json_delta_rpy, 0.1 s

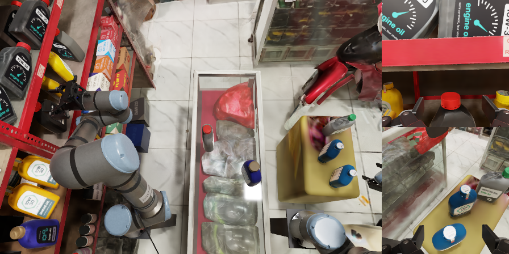R 256 -672 54, 49 41 -77, 64 -77 -1, 88. L 430 678 406, -1 100 -2, 100 1 -1, 87. Camera 20 2 1246, 34 11 -93, 5 -99 -10

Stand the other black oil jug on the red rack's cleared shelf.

{"left": {"position": {"x": 0.0, "y": -1.6, "z": 1.3}, "grip": 0.99}}
